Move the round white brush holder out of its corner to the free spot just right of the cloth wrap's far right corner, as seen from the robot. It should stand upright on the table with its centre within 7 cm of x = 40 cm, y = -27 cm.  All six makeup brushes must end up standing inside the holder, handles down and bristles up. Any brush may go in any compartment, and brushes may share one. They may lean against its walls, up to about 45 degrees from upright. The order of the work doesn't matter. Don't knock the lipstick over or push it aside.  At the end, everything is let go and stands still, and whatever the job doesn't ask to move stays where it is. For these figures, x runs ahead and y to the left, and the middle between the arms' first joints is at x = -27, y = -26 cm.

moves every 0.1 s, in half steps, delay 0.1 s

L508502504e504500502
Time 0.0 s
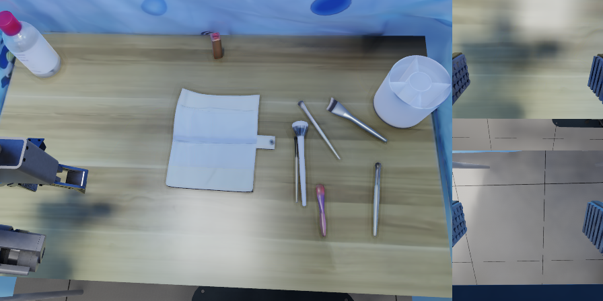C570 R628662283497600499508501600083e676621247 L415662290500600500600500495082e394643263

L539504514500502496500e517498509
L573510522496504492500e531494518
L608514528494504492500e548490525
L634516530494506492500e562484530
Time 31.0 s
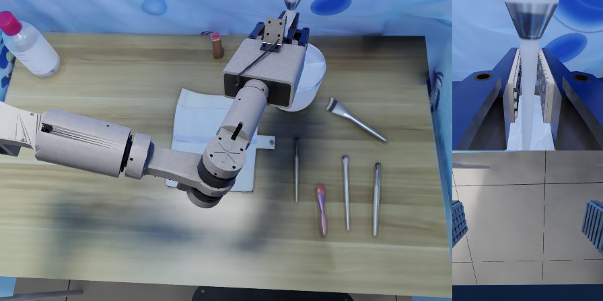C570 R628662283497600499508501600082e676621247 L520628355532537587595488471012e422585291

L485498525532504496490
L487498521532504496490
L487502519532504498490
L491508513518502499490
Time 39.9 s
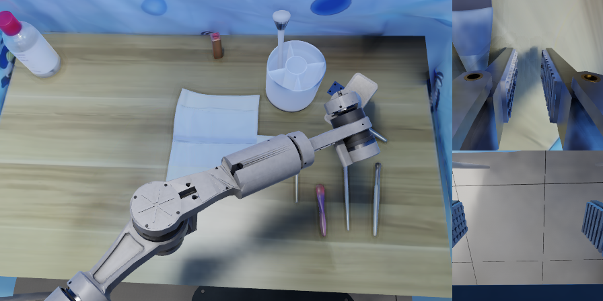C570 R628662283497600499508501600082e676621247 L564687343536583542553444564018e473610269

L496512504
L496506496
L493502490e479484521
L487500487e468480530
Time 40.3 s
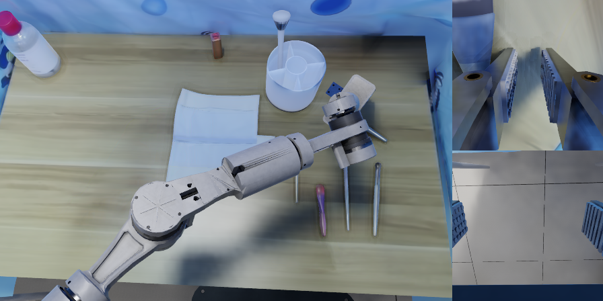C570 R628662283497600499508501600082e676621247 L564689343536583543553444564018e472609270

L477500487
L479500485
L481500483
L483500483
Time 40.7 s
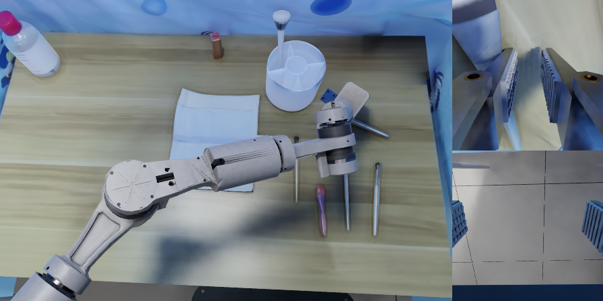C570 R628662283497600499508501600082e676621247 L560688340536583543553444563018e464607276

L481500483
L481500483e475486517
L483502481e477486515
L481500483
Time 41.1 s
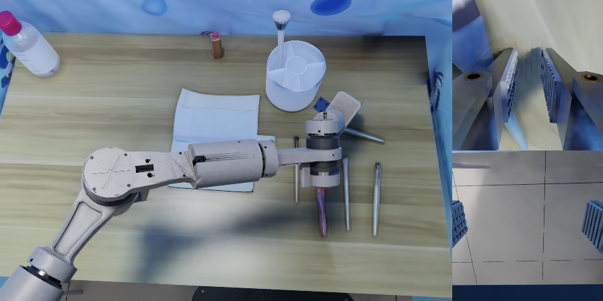C570 R628662283497600499508501600082e676621247 L556689336536583543553444564018e458606279

L483500483
L481500485
L483500481
L489488491
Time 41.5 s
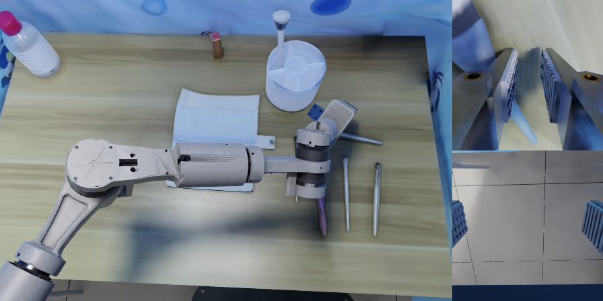C570 R628662283497600499508501600082e676621247 L553688332536583543553444563018e453605281

L496476498e492502502
L498480494486492499500e504502498
L501490484472484496500
L501488484470482496532
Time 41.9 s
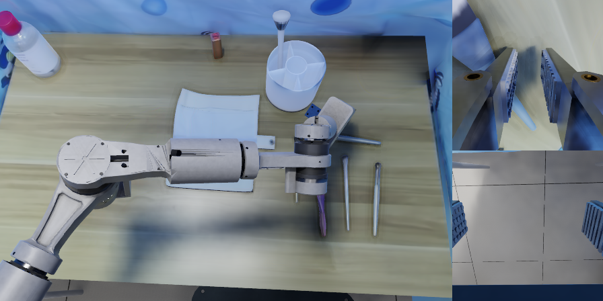C570 R628662283497600499508501600082e676621247 L551686330535586538551449569018e452604282

L501488486470482496532
L501488486470482496523
L501486486470482496505
L503486486472482494500
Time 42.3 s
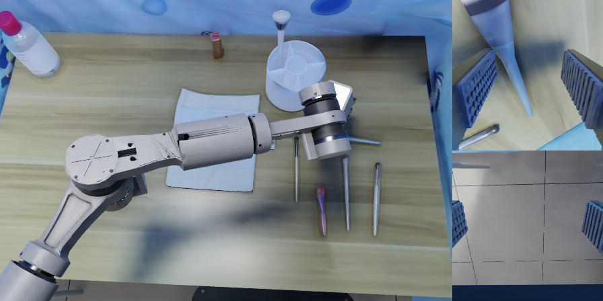C570 R628662283497600499508501600082e676621247 L551684326533592522539466586049e456602281

L503488486470482494500
L501490486470484496500
L503486484470482496500
L503492490484488497500
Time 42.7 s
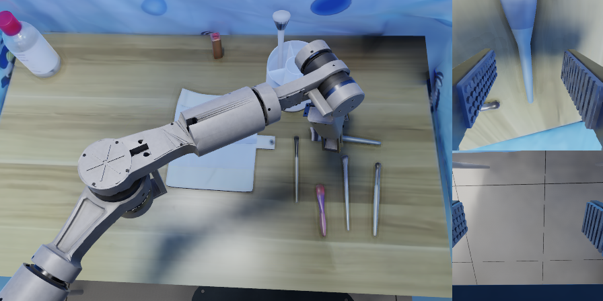C570 R628662283497600499508501600082e676621247 L551681323534594505525486596049e461601279

L504496498
hold
hold
hold
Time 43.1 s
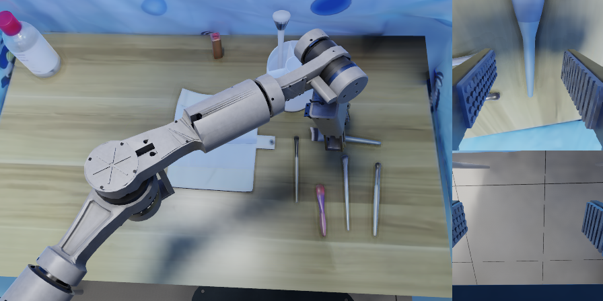C570 R628662283497600499508501600082e676621247 L551680322535594502522490597049e464600278

L500508502498498500485
L502516502498494500485
L506518502500494500491
L506522502500494500505
L506524500500494500500
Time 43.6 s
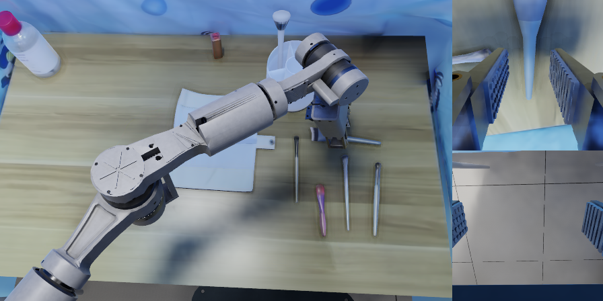C570 R628662283497600499508501600082e676621247 L552683322536593502519491598032e465601277

L502524502
L500522500
L500520498e500502500
L500516498e500498500
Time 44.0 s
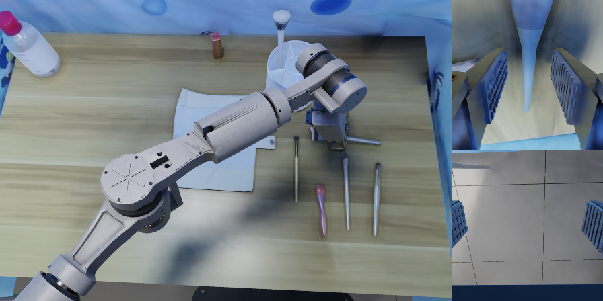C570 R628662283497600499508501600082e676621247 L553688323536593503516491598034e467604275

L496512502
L500506500500498500467
L500502500500498500467
L500500502500500500478
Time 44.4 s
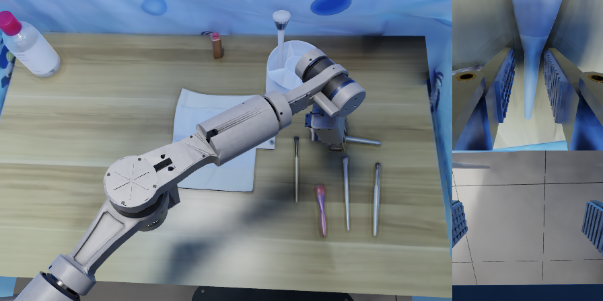C570 R628662283497600499508501600082e676621247 L553690323535593503515491598019e467604275

L500500500500500500486
L500500500500500500486
L500500500500500500486
L498474502
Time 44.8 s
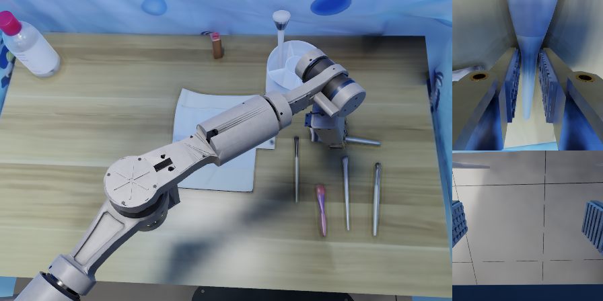C570 R628662283497600499508501600082e676621247 L553690323535593503515491598015e467602276

L498448504
L495436514512510507490
L495436516523518515490
L493438518525522519490
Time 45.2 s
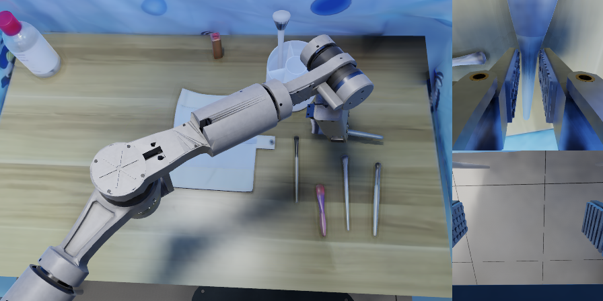C570 R628662283497600499508501600082e676621247 L552680324532595507520486597015e466597277

L491440523525522517490
L489442525527520516490e504448504
L488446527525520517490
L486446529525522519490
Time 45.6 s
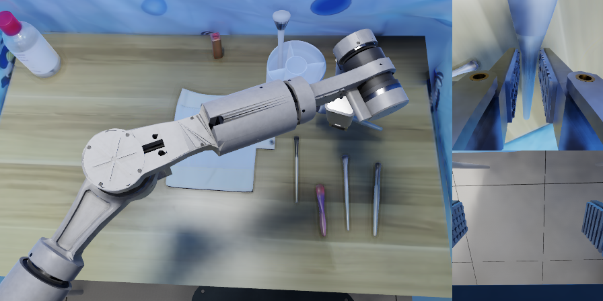C570 R628662283497600499508501600082e676621247 L549667329520595522540471587015e468587278

L488448529525520519490
L488452531527520516490
L488454531525520517490
L484460531525520519490
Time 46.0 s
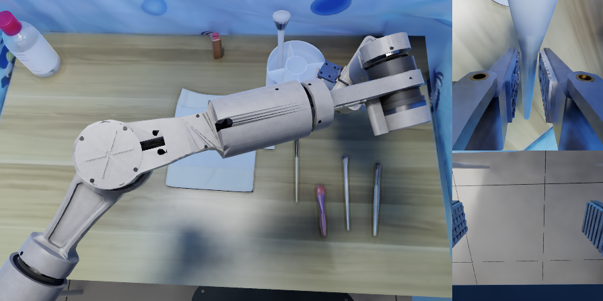C570 R628662283497600499508501600082e676621247 L547658335513592536555463575015e468580278

L486464533525522517490
L484470533525522517490
L482474533525520519490
L484478531525520519490
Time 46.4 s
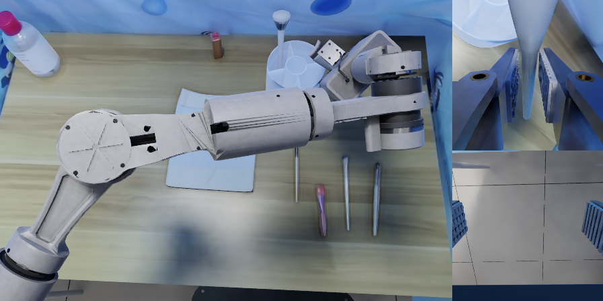C570 R628662283497600499508501600082e676621247 L543651342508586551571459557015e467575278

L484478533525520517490
L484478533525520517490
L484478531525520519490e486478505
L484480529525522519490e484478505
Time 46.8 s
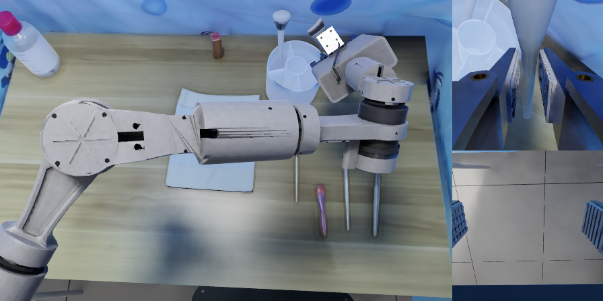C570 R628662283497600499508501600082e676621247 L540646349506574567585461535014e464572280

L486480527523520519490
L486482527525520519490
L489482525525522517490
L487486521523520517490
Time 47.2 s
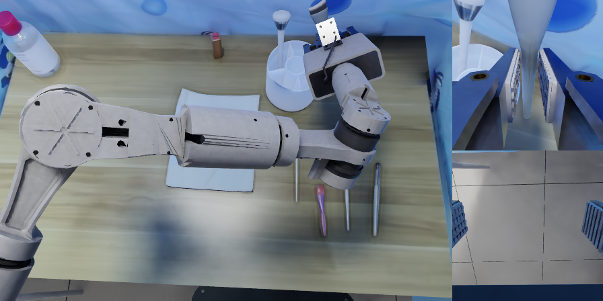C570 R628662283497600499508501600082e676621247 L537642355509562578593468516014e461570281

L487488521525520519490
L491492515525520519490
L493494512525520517490
L494496508523520517490
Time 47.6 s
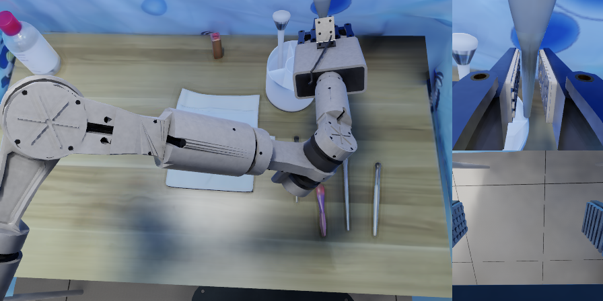C570 R628662283497600499508501600082e676621247 L536638359516546588598481493014e457569283

L494498504523520519490
L498500502525520519490
L496502504525520519490
L496502502513512511490
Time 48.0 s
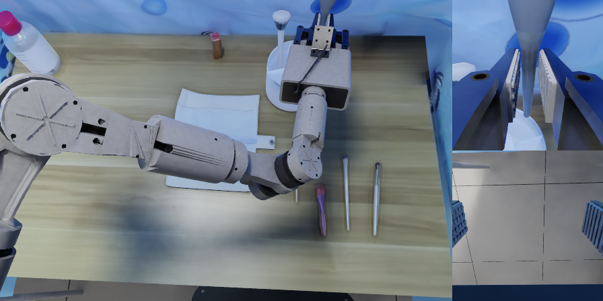C570 R628662283497600499508501600082e676621247 L536637360523533591597495477014e455570284

L496502500
hold
hold
hold
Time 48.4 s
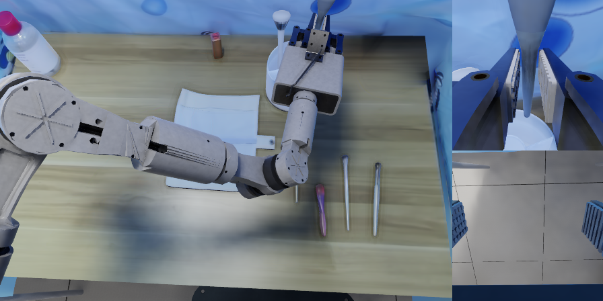C570 R628662283497600499508501600082e676621247 L535638360524531592597499475014e454571284

L502510498
L504518498
L504524500498500500490
L502530500494500500490
L500530504494500502490
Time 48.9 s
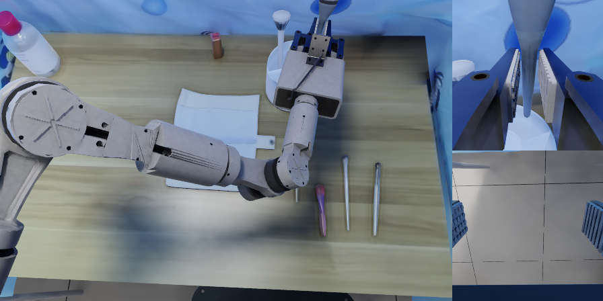C570 R628662283497600499508501600082e676621247 L536641359525533591597499474014e455573284

L500518502
L500518500496500500490
L500526502494500502490
L500528504494498502490
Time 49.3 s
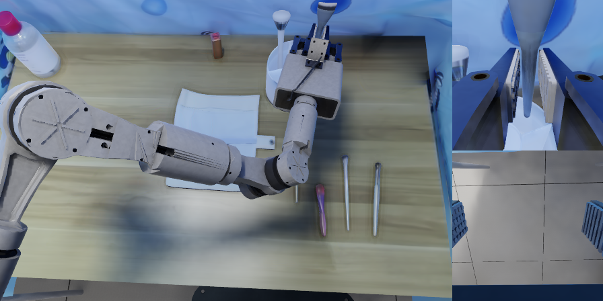C570 R628662283497600499508501600082e676621247 L536646360525536590597499474014e455575284

L500518502
L500518500496500502490
L500526502
L500528504494500502490
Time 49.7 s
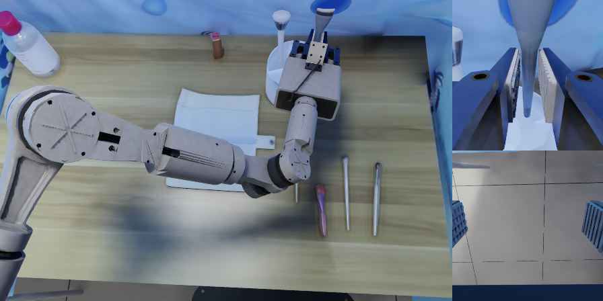C570 R628662283497600499508501600082e676621247 L536651360523539589597500475014e456577284

L500520502
L500518502496500500490
L500526502496500500490
L498528504494500502490
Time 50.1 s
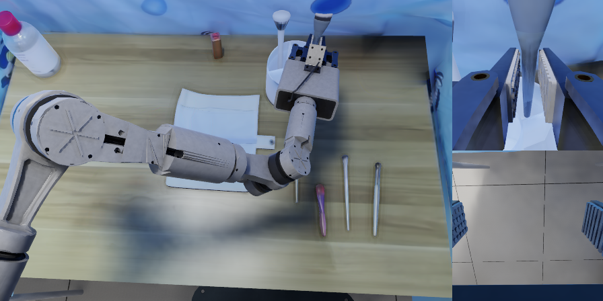C570 R628662283497600499508501600082e676621247 L536655361523542588597499475014e457579284

L500518502
L500510502
L500512500498500500490
L500508500498500500528
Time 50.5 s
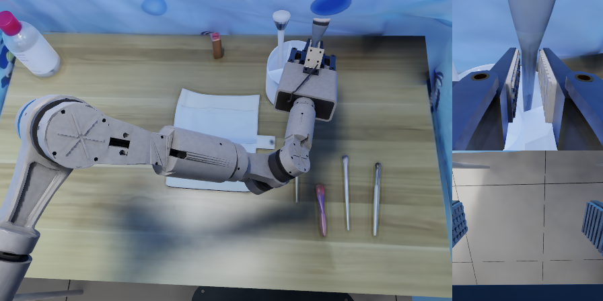C570 R628662283497600499508501600082e676621247 L536659361523545586597500474014e457580284

L500502500500500500528
L500500500500500500525
L500502500500500500507
hold
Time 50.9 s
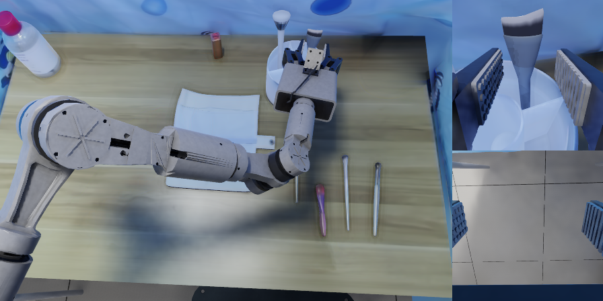C570 R628662283497600499508501600082e676621247 L536660362523545586597500475040e457581284

hold
hold
L495488482
L490476465
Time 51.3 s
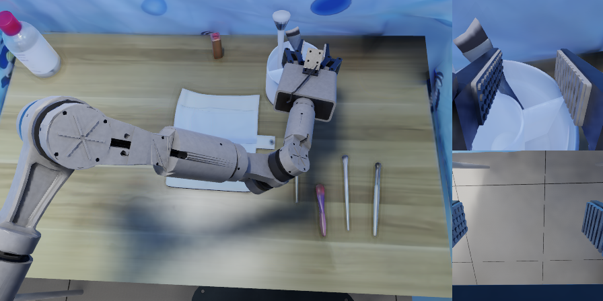C570 R628662283497600499508501600082e676621247 L535660360522545586597500475040e457579284

L489468447490498503510
L488460439480496503510
L494454430472496504508e482432499
L496452432466494504500e486430493
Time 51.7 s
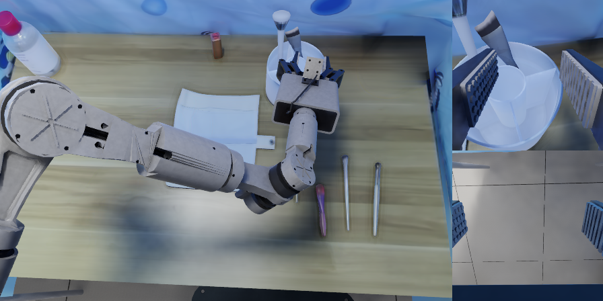C570 R628662283497600499508501600082e676621247 L533654349519555581597500477048e455571284

L502470462480496499500
L504488494
hold
hold
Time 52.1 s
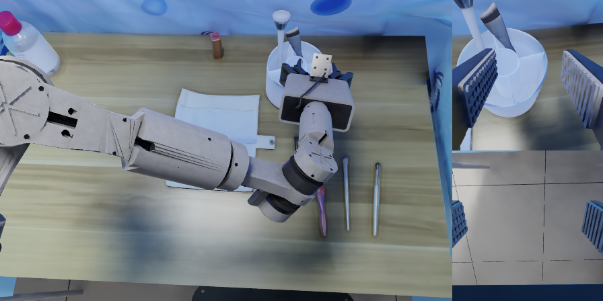C570 R628662283497600499508501600082e676621247 L533648342518564575598497479049e453563283

hold
L502502498498498500500e504504500
L506512494494494502500e512518499
L511528483484490503500e522536497
L518546465474484503500e530552496
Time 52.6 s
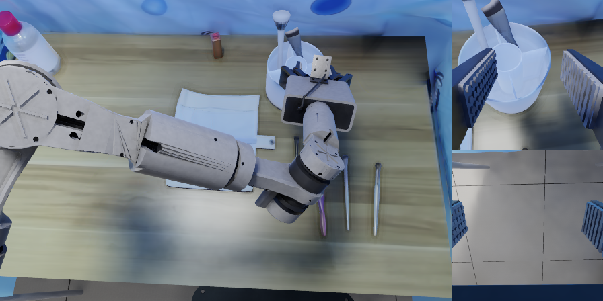C570 R628662283497600499508501600082e676621247 L533651341514567572598498483049e455566283

L517562443464482504500e538564492
L517582413452484505500e537572488
L516590389444486505500e537576484
L516590369438490504500e535574480
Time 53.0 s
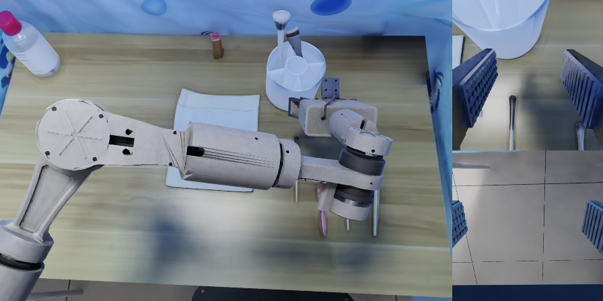C570 R628662283497600499508501600082e676621247 L535665327503586550600500495049e462578281

L516582357436494504500e531570478
L516562365442496501500e527558478
L516544389454500499500e519544483
L510524431472500498500e509528489
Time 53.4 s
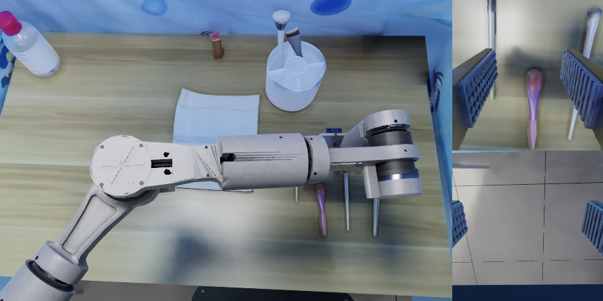C570 R628662283497600499508501600082e676621247 L539681296499600505600501499049e468592277

L505508476492500498500e504512496
L502502496
hold
hold
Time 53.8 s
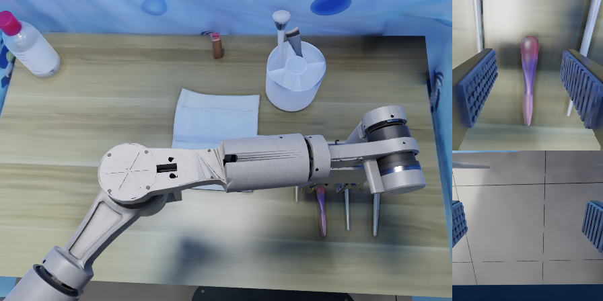C570 R628662283497600499508501600082e676621247 L539682293500600500600500499049e469595276

hold
L500512500500500500486
L502522500500502500486
L500528500498502500490
L500528502
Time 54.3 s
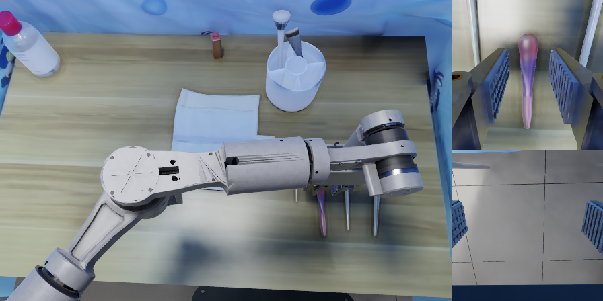C570 R628662283497600499508501600082e676621247 L540685293500600500600500498031e470596275

L500518500
L500514498e504492500
L500516500e504490500
L496514504
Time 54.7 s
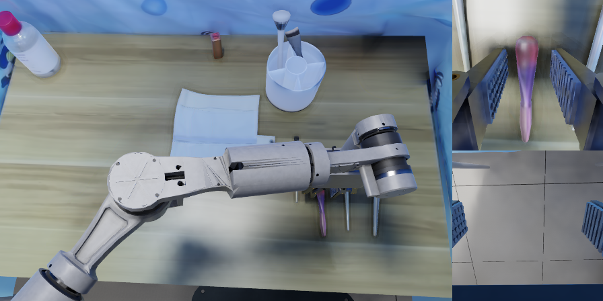C570 R628662283497600499508501600082e676621247 L540690292500600499600500499033e470598275

L498512502
L500506500500500500467
L500502500500502500467
L500500500502502500479
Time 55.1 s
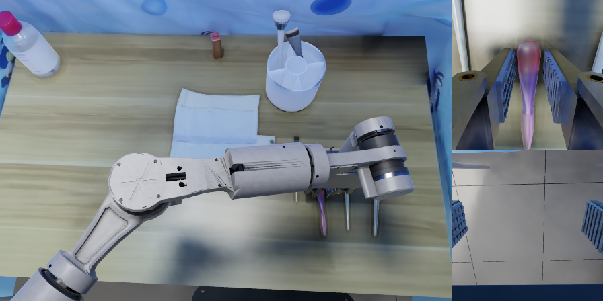C570 R628662283497600499508501600082e676621247 L539691293500600499600500498019e470598275

L500500500500500500484
L500500500500500500484
L502500498500500500484
L498480508
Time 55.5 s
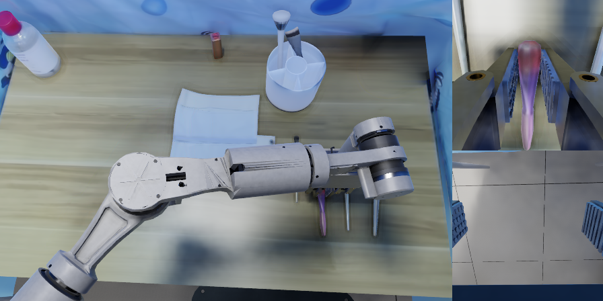C570 R628662283497600499508501600082e676621247 L540691293500600500600500498017e470597275

L497458516
L496444530516502497490
L493440545532506494490
L487434557534506494490e458432530
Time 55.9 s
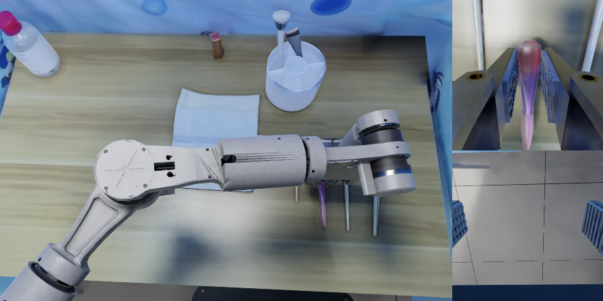C570 R628662283497600499508501600082e676621247 L538681299502599511600498496017e466590278

L487432561534506494490e461432524
L484432569536506494490
L486432571536506494490
L484434575534506494490
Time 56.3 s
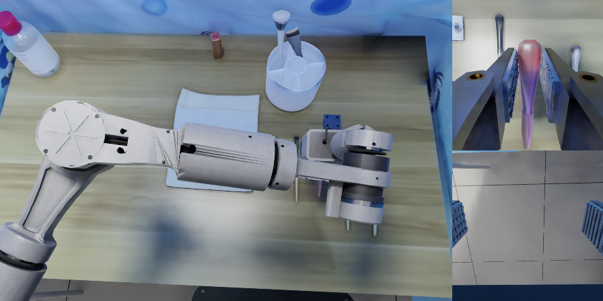C570 R628662283497600499508501600082e676621247 L536668311507594533600496492017e458580283

L484434577534506492490
L483440579534506492490
L483444579534506494490
L482450575534506494490
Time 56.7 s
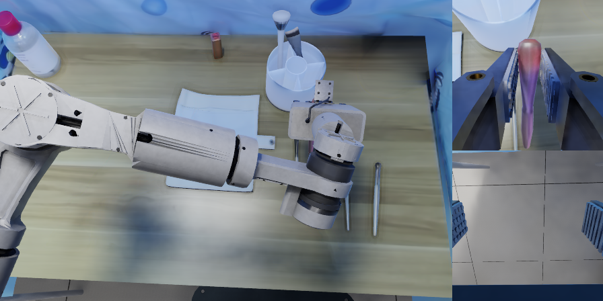C570 R628662283497600499508501600082e676621247 L533655328514582556599493486017e450574286

L484452573534506494490
L484458567534506494490
L483464561534504494490
L487468555534504494490
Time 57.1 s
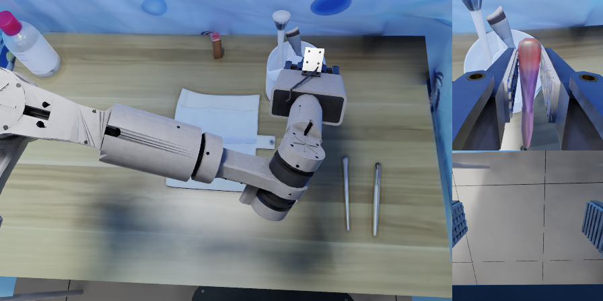C570 R628662283497600499508501600082e676621247 L530643345522561577597493478017e442574288

L487474547534506494490
L490482531534506494490
L491492519534506494490
L497500510532506494490
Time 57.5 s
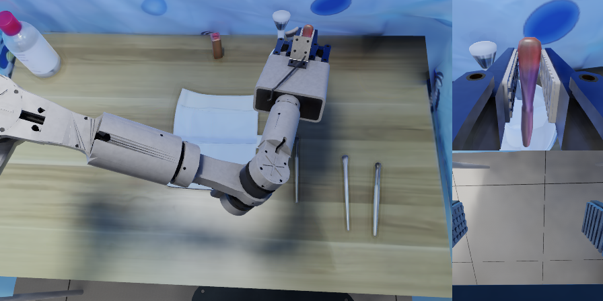C570 R628662283497600499508501600082e676621247 L528637353528537589596494472017e438580289

L496502506532506496490
L498502504532506496490
L496502506534506494490
L498500506534506494490
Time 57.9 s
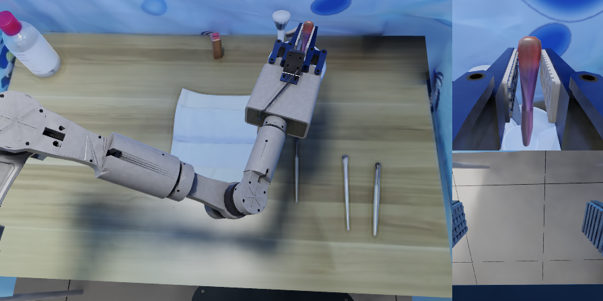C570 R628662283497600499508501600082e676621247 L528636354534512593594497466017e437590289

L498502504534504494490
L500504500518502497490
L500508498
hold
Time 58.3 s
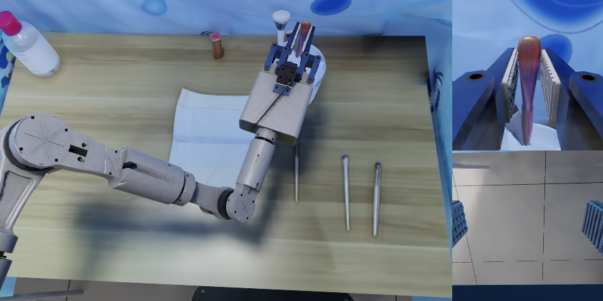C570 R628662283497600499508501600082e676621247 L527637354535498593594501465017e439598288

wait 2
L500512502498500500490
L500524502496500502490
L502528502496500502490
L500526502496500502490
L500526502496500502490
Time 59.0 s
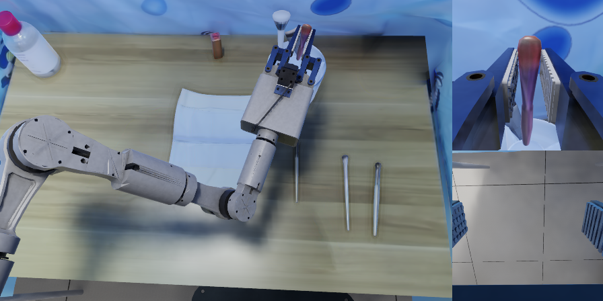C570 R628662283497600499508501600082e676621247 L528640355536500593593500464017e439599287

L502526502496500500490
L500530502496500500490
L500526502496500502490
L500526502496500502490
